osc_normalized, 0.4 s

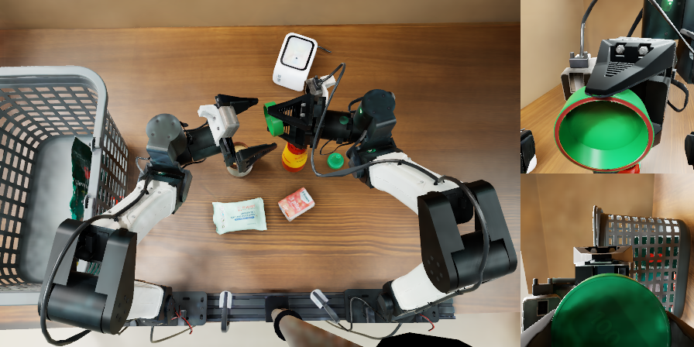R 350 1 244, 15 99 -1, -2 -1 -100, 68. L 339 28 250, 32 -95 -1, -95 -32 -1, 92. Camera 27 34 908, 31 0 -95, -1 -100 0

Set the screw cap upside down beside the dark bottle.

[-0.003, -0.001, 0.011, 0.001, -0.009, -0.003, -0.10, 0.028, -0.077, -0.001, 0.001, 0.000, -0.001, -0.80]
